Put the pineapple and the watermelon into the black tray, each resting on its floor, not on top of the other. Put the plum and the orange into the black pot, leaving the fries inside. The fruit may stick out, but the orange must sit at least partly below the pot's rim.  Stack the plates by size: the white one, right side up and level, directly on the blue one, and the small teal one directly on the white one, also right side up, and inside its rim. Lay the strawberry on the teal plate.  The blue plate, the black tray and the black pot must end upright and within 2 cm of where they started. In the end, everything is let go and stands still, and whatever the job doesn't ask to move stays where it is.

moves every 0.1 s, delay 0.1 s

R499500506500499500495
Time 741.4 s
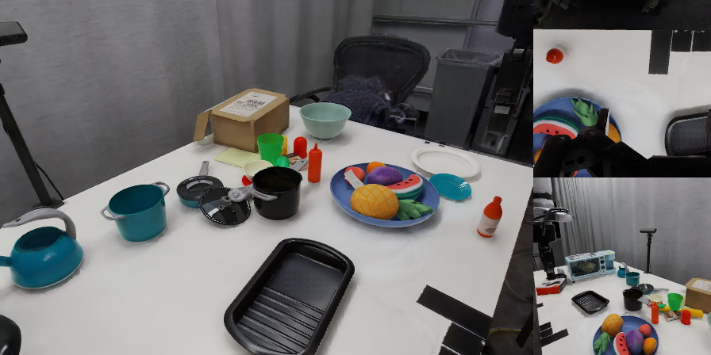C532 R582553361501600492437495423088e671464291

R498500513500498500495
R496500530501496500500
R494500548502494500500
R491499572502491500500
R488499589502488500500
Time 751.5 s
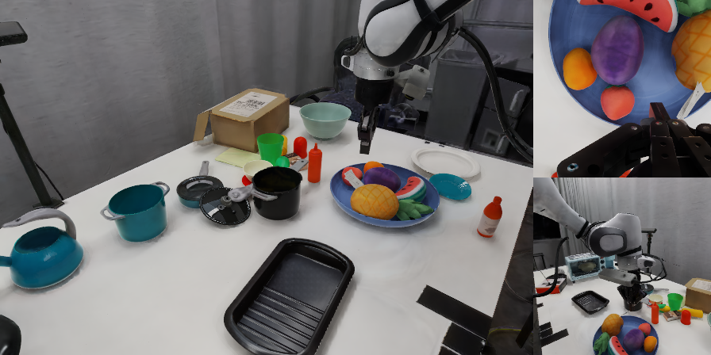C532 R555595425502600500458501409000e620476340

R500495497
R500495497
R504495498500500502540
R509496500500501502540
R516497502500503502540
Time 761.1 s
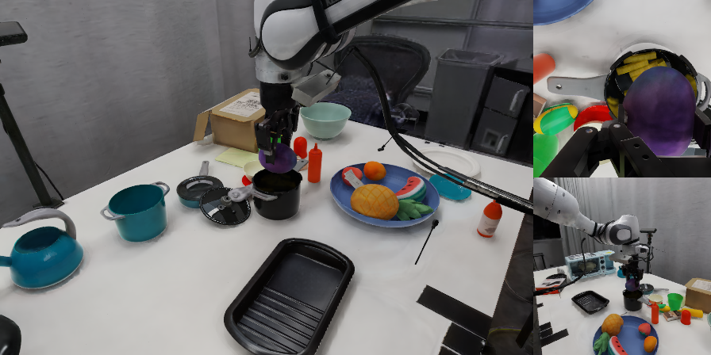C532 R505593415500600500446500416058e598497345

R495519501
R494529502
R493536503
R492540504
R491537504
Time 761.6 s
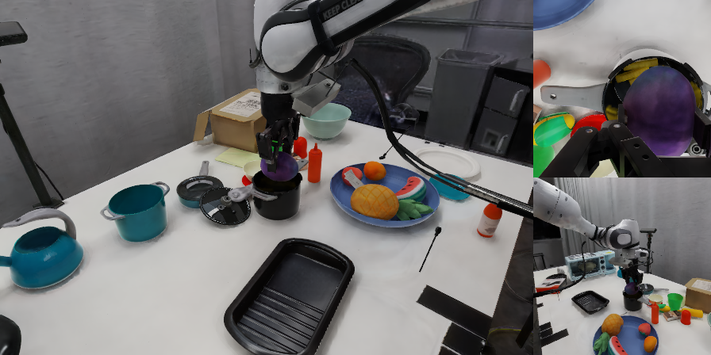C532 R506599415502600499446500416058e597499345

R491532504
R491526504
R491521504500500503490
R492515503500500503490
R492512502500500503490
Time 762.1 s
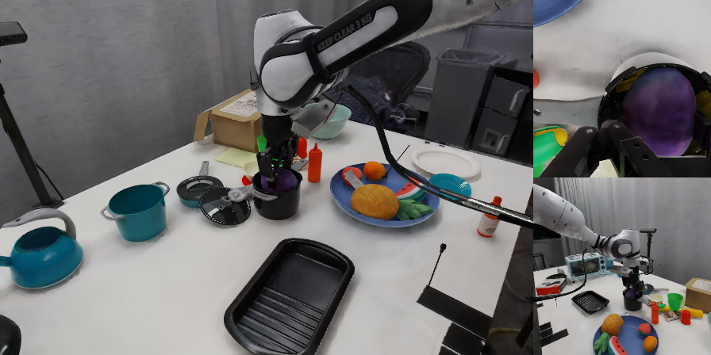C532 R506609415502600499446501416058e594503346

R493508501500500503490
R494506500500500503490
R494505500500500503490
R494505501500500503490
R493504501500500503490
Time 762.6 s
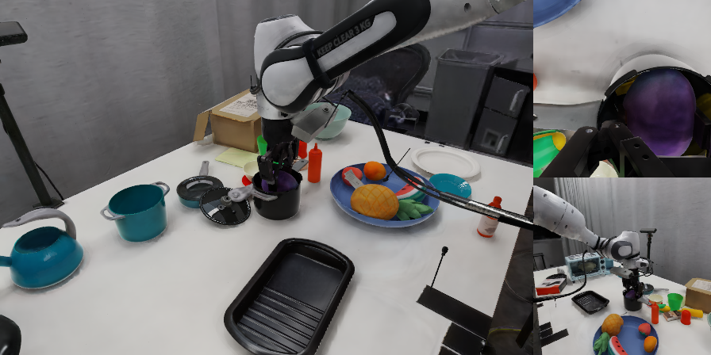C532 R506610415502600499446501416058e594503347

R493504501500500503490
R494503500500500503490
R495503500
R497503500
R498502500
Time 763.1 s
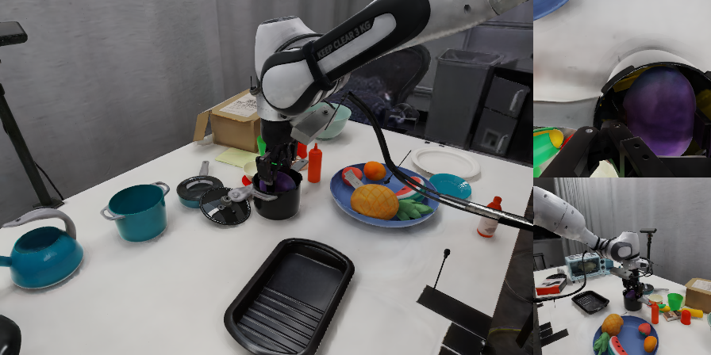C532 R505611415500600500446500416058e594503347

hold
hold
hold
hold
hold
